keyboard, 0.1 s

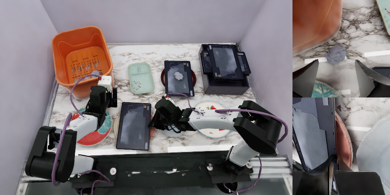R 27 821 309, -51 78 37, 83 56 -5, 8. L -195 783 449, 2 49 87, 100 5 -5, 68. Camera 851, 0 87 49, 100 0 0

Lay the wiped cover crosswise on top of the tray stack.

R> x8 L> a1 f5 w3 e1 x1
